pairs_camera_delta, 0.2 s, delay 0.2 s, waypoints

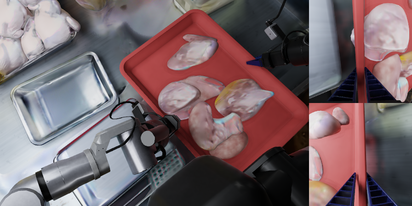R 345 -152 980, -60 -2 80, 71 -47 52, 23. L 62 80 897, 36 -10 93, 65 -69 -32, 18. Camera 1026, 0 -33 -94

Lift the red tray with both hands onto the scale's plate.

R: position x=-35 y=-14 z=-11 rotation rx=+1.1 ry=-0.2 rz=-0.3 grip=-23 | L: position x=-30 y=-10 z=-13 rotation rx=+0.5 ry=-0.4 rz=-0.1 grip=-18
